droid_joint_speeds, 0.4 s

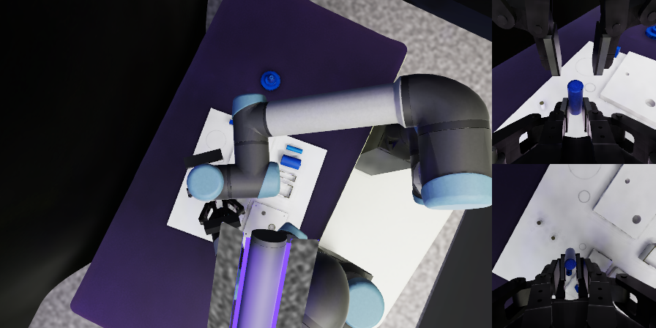R joints -153 -71 97 -115 -90 78, 462 139 164, -1 1 -100, -77 -63 0, 28. L joints -194 -65 147 -220 -119 25, 450 156 102, 51 -62 -59, -78 -63 -1, 15. Camera 373 134 1343, 3 -7 -100, -91 -42 0

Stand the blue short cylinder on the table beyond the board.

[0.00, 0.00, 0.00, 0.00, 0.00, 0.00, 0.68, 0.12, 0.02, -0.03, 0.11, -0.06, 0.13, 1.00]
